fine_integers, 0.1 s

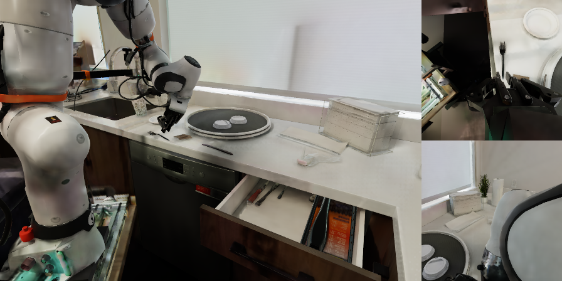R 206 527 58, -36 36 -86, 71 71 0, 23. Camera 287 -493 432, 11 91 -39, 99 -12 0
20556,52653,5784,-10121,-24333,-2734,2301

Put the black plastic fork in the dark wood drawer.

21084,53252,5301,-10686,-24209,-2883,2296
